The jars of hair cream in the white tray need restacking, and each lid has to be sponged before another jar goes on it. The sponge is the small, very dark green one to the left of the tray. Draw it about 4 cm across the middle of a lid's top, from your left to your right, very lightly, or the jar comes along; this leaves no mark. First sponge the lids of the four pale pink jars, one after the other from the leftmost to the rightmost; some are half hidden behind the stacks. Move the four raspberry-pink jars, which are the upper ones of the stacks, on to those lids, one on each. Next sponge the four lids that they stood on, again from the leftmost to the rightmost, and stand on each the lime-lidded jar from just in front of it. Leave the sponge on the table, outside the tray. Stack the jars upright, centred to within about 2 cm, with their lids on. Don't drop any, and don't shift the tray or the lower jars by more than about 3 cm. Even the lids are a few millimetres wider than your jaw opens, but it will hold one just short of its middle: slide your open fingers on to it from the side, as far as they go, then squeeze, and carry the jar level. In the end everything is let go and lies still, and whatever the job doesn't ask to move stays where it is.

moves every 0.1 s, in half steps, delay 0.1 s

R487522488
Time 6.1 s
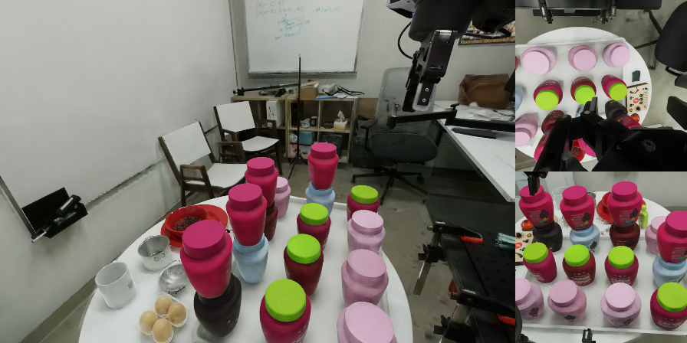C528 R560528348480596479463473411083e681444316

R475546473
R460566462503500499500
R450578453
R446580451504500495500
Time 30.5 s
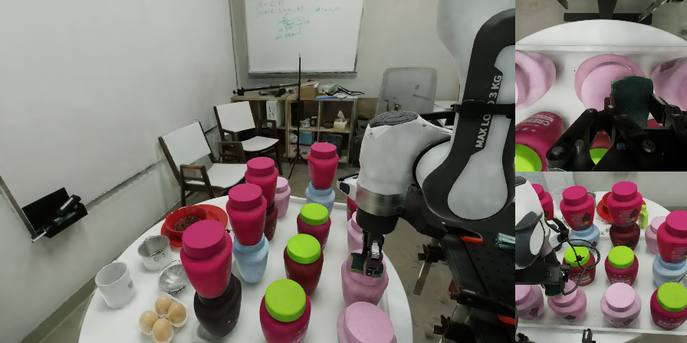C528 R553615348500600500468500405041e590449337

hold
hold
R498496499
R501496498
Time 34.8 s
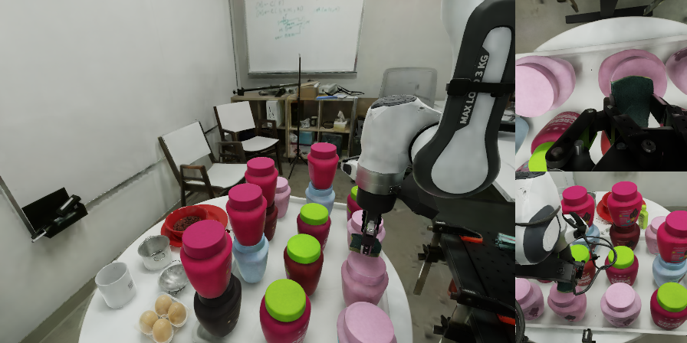C528 R557610358500600500456499410043e597445341

R501496503
R498496499
R496498499
hold
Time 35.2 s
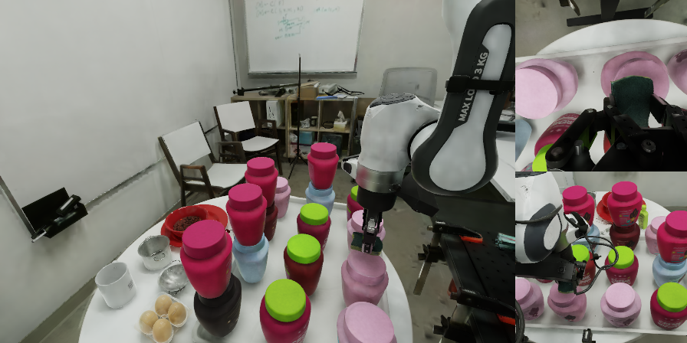C528 R557609358500600500456500410043e598445341

hold
hold
hold
hold
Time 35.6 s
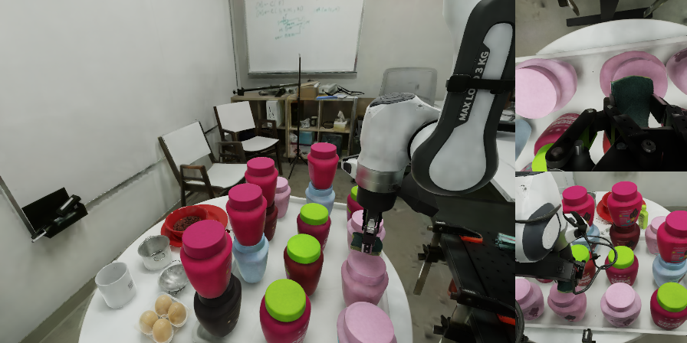C528 R557609358500600500455500411043e598445341

R505496516500498500460
R511490533500496500460
R518486556500494500460
R524484575500490500460
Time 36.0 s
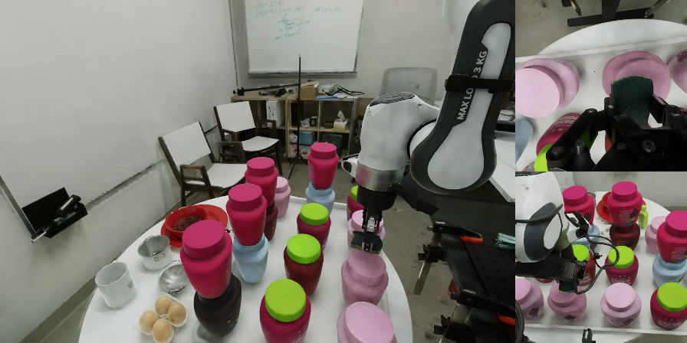C528 R558609361501600500456500410041e599444342

R528486589500488500460
R529490593500488500490
R530496591500486500490
R528500589500486500490
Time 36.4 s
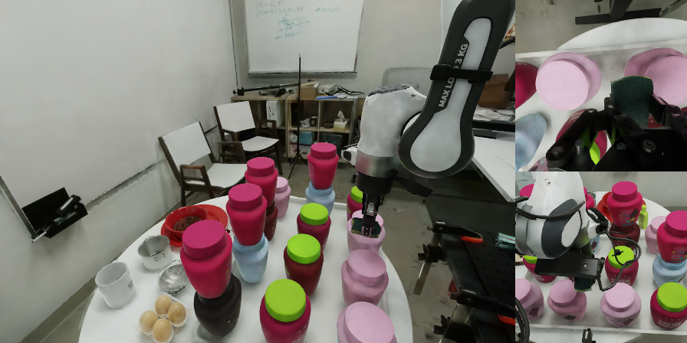C528 R562607374501600500459500409041e602444346

R520502563500488500490
R518510556500488500490
R514518549500488500490
R513524546500488500490
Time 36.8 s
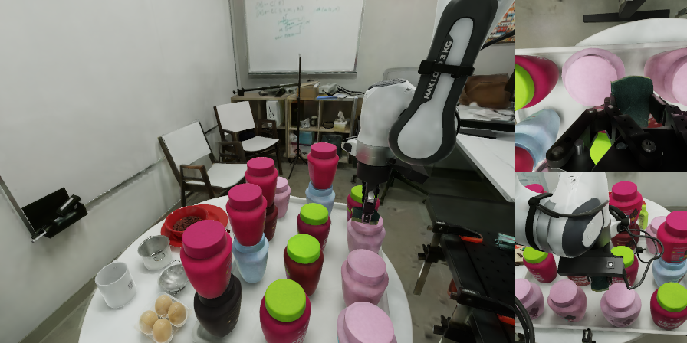C528 R565606383500600500463500407041e605444350

R509524537498490499490
R504532527498492499490
R499536516498494499490
R497538510500494500490
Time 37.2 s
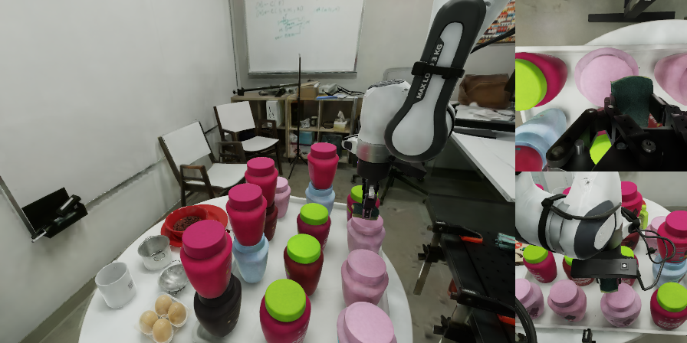C528 R568609388501600500465500406041e604445353

R495540509499494502490
R493538508499494502490
R492534512501494504490
R491534510501494504490
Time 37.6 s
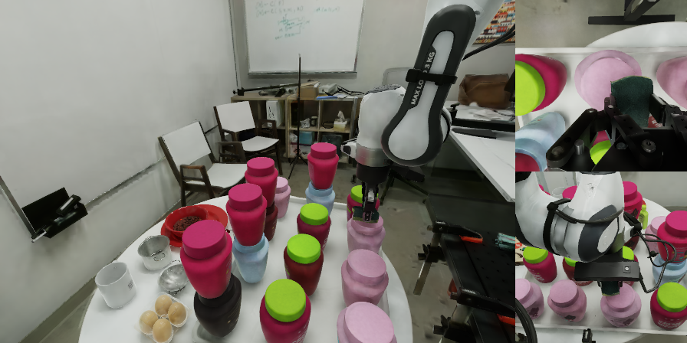C528 R568612388502600499466500406041e602447356

R491534508503494505490
R490530505503496505490
R490524505503496505490
R490520505501496504490
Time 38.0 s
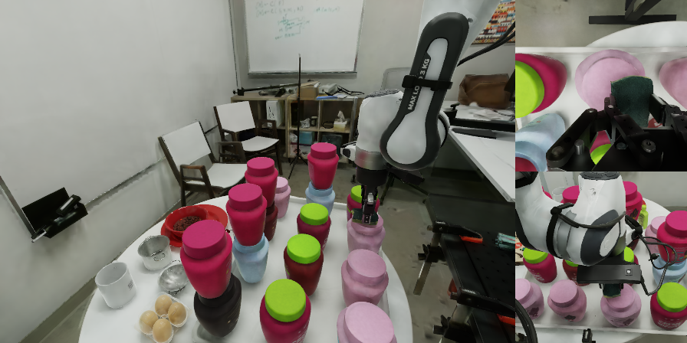C528 R568613388502600499466500406041e601449357

R490516505501496504490
R490514505501496504490
R491514503501496504490
R492514504
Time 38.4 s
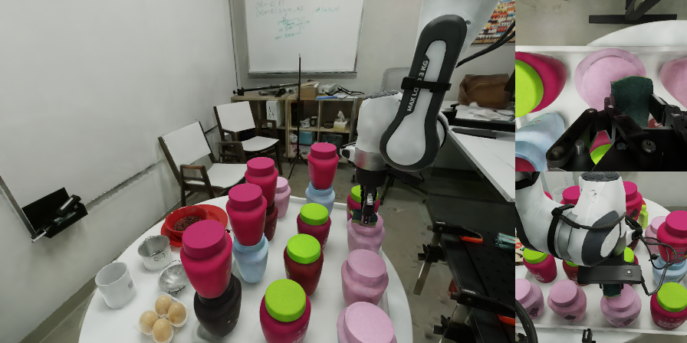C528 R568614389501600499467500406041e601450358

R495512503
R497508501
hold
hold
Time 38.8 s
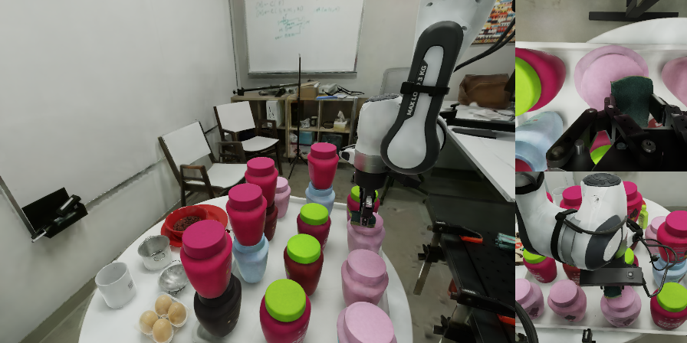C528 R567616389500600499468499405041e600451360

R498496499
R500496500
R501496498
R501496498
R501496498
R501496498
R501496498
R501496498
R501498498500500500514
R501500498500500500511
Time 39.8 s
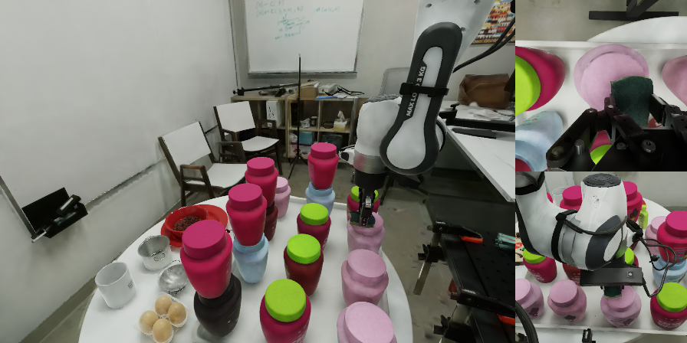C528 R567616389500600499468499405044e600451360

R501500498500500500511
hold
R501500498500500500490
R501502498500500500490
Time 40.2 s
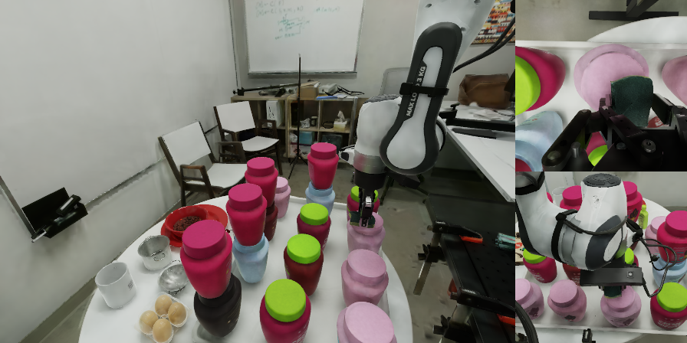C528 R567616389500600499468499405045e600451360

R501502498500500500494
hold
R506502502500502500500
R508502507500504500500
R513502511
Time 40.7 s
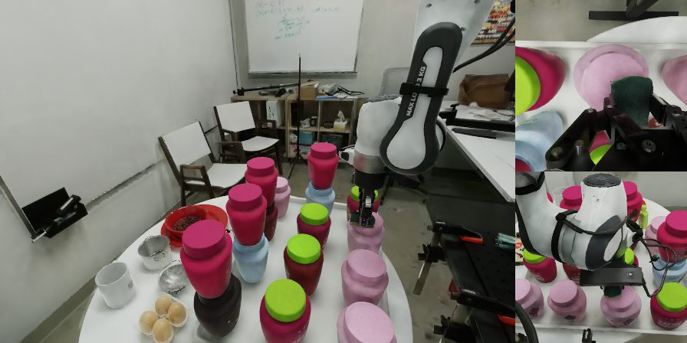C528 R567616389500600499467499406043e600451360

R518502516500506500500
R519502519500508500500
R521502519500508500500
R521502519500508500500
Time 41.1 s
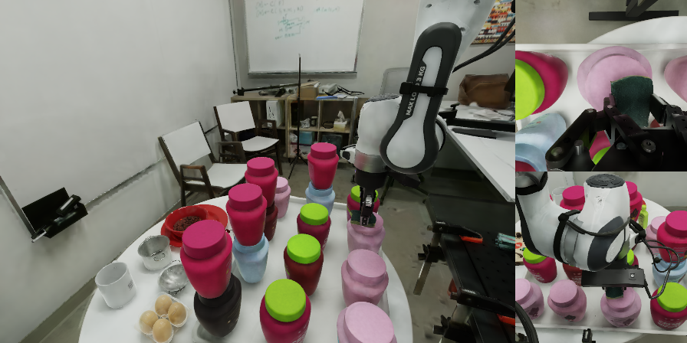C528 R569616391500600499465499406043e601451361

R521502519500508500500
R521502519500506500500
R521502519500506500500
R520502517500506500500
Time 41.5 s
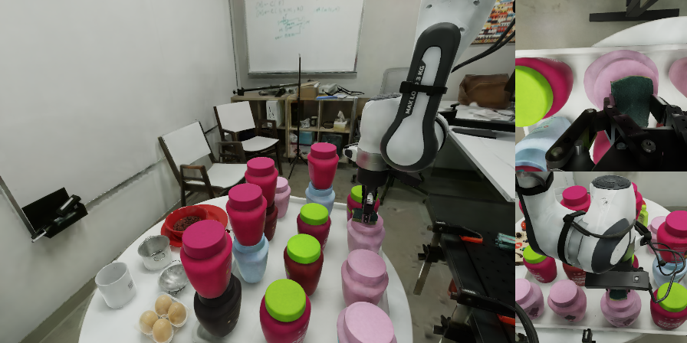C528 R571616393500600499462499408043e602451362

R520502517500506500500
R522502517500506500500
R522504517500508500500
R518502516
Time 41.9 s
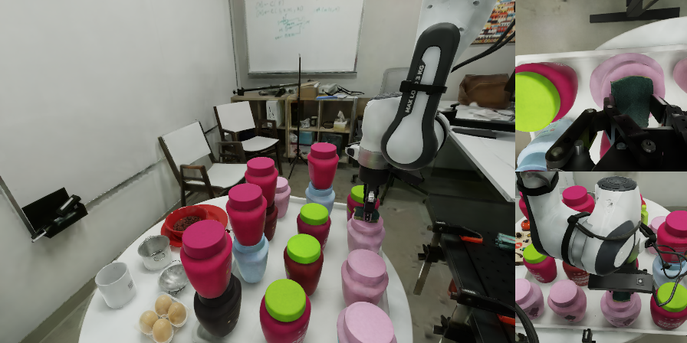C528 R573616395500600499459499409043e603451363

R513502512
R510502509
R508504509
R508504509
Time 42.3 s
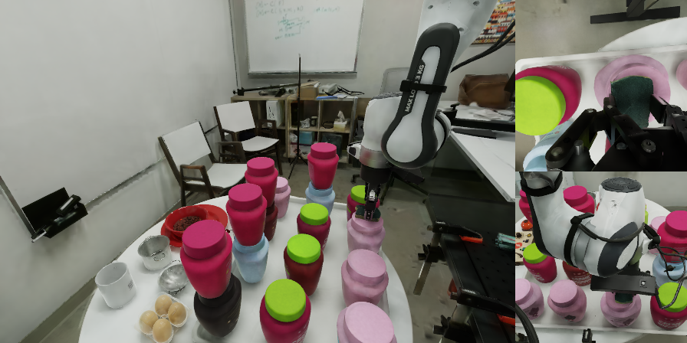C528 R574616396500600499458499409043e604451364

R508502509
R507504511
R507502511
R507504511
R506504513
R506504513
R506504513
R505476512
R505448512
R505448510
R509456505
R513472500
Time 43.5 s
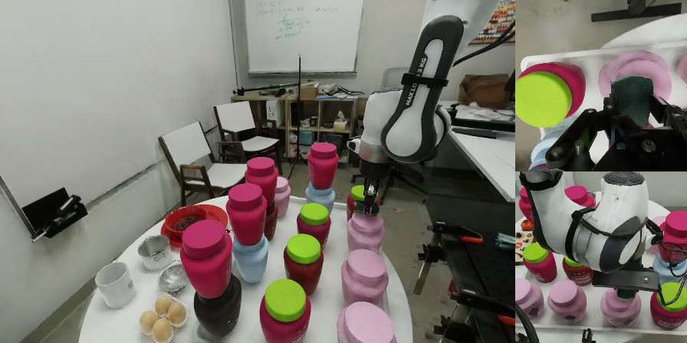C528 R573611398499600501457500410043e606448362

R516486497
R516494497
R513496498
R508496502
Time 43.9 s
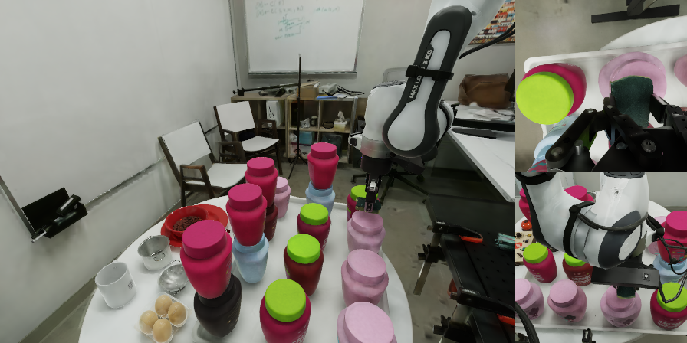C528 R574610397500600500457500410043e608447360

R505498504
R501498503
hold
hold
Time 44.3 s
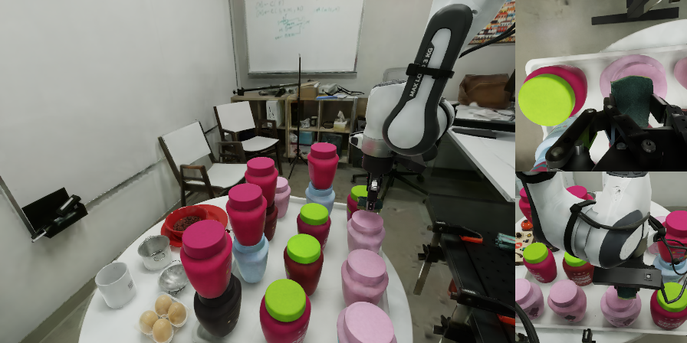C528 R575609398500600499457499410043e609446360

hold
hold
R478488510500488500460
R456474520500474500460
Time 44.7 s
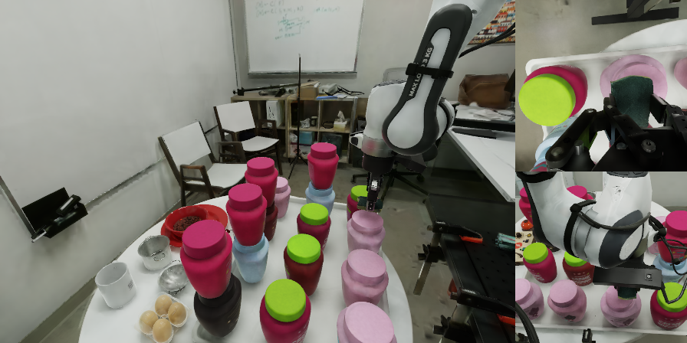C528 R575609398500600499458499409041e609446359

R434460529500464500460
R418452535502458501460
R413450537502456501460
R414452538503454499490
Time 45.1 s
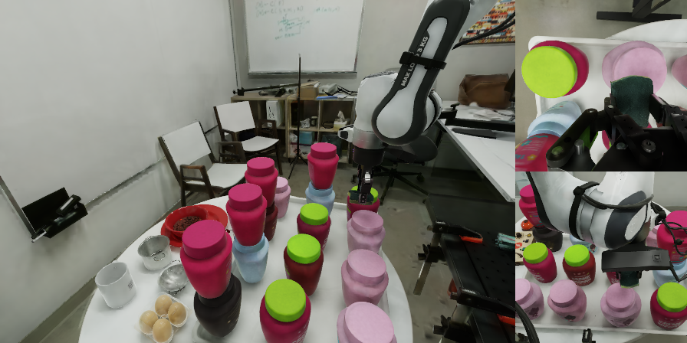C528 R565602403500600499478499402041e610445357

R416454538501454498490
R418456539501454498490
R418458541501454498490
R419460543503454499490
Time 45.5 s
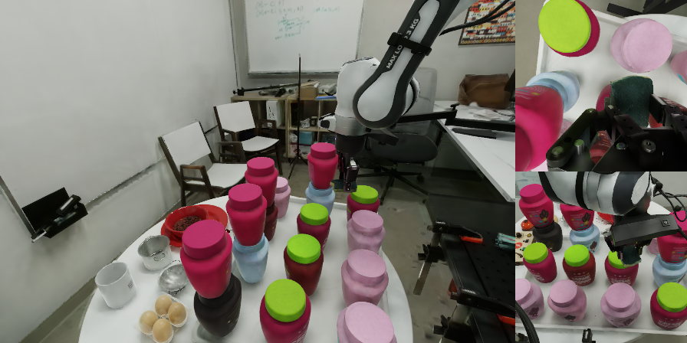C528 R555595407500600499498499400041e610444356

R420462548503454499490
R421462550501454498490
R420466552501454498490
R419470556501454498490
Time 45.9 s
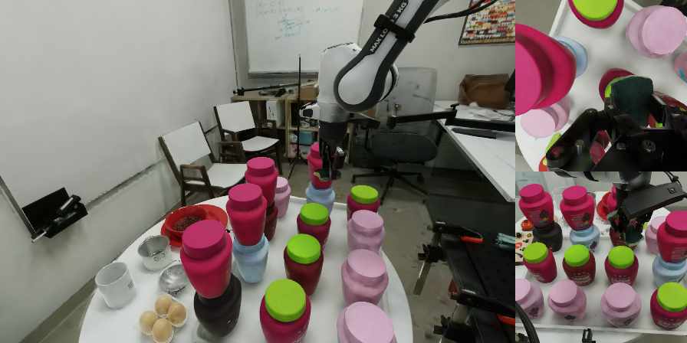C528 R544586412500600499520499402041e610444356

R420478561501456498490
R419484564501456498490
R421494576501456498490
R421504582501454498490
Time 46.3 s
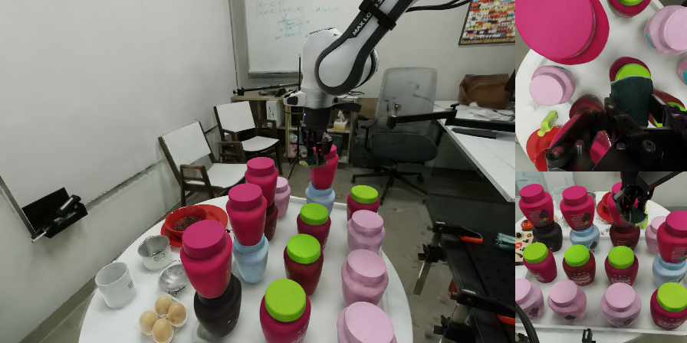C528 R533579420500600500544500410041e608446359

R428520588501456498490
R435532586501460498490
R445538575501468498490
R452542565501478498490
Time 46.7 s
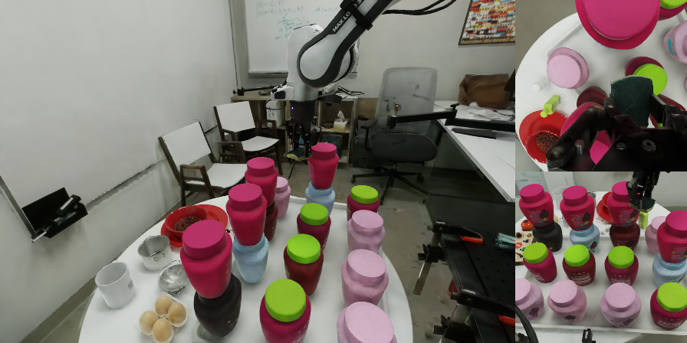C528 R527578429500600500559500419041e604451363

R458542554501486498490
R462540547501490498490
R468536542500492500490
R471532537502494501490
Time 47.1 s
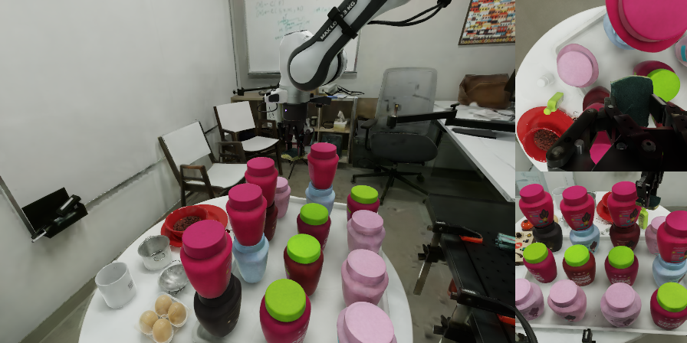C528 R523581434500600499564499423041e601456368

R474530536
R478528529
R479528527
R479530527
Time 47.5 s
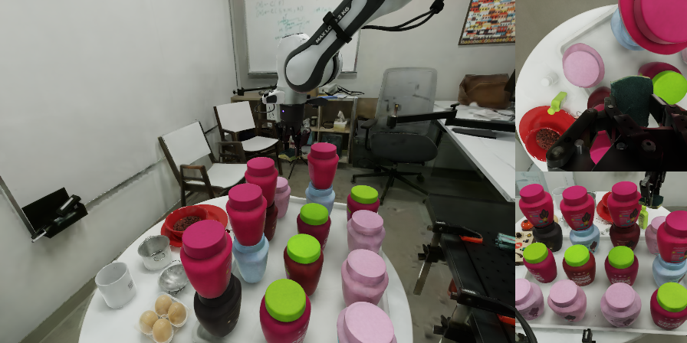C528 R522582437499600499565500424041e600458370

R481530527
R482528524
R485528520
R488526517
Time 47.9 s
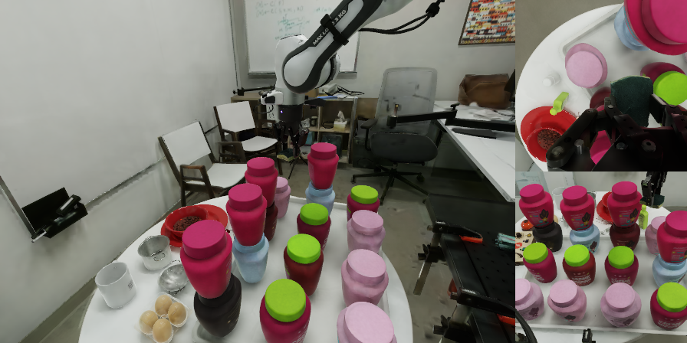C528 R521583438499600499565500424041e600459371

R489524515
R489522515
R489522513
R490520512
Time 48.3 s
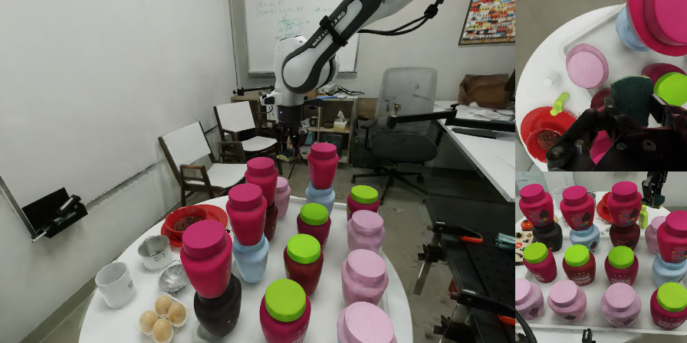C528 R520584439500600500566500425041e599460372

R491516508
R494510505
R495502503
R498496499
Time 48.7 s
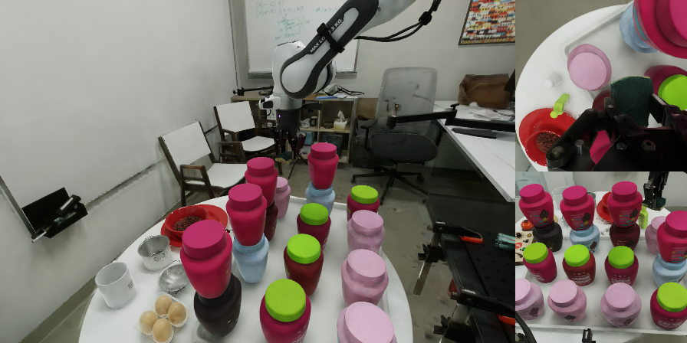C528 R519586440500600500566500425041e598462374

R499494497
R501494496
R503496497
R505496497
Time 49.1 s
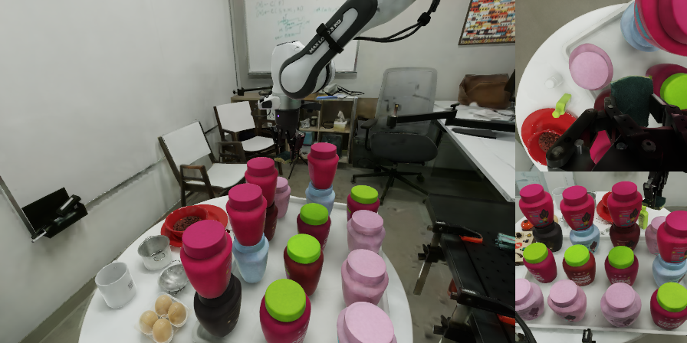C528 R519586440500600500565500424041e598463374

R505496497
R505496497
R505496497
R505496497
R501510509
R498524520
R490544537
R482562551
R470580560
R462590561
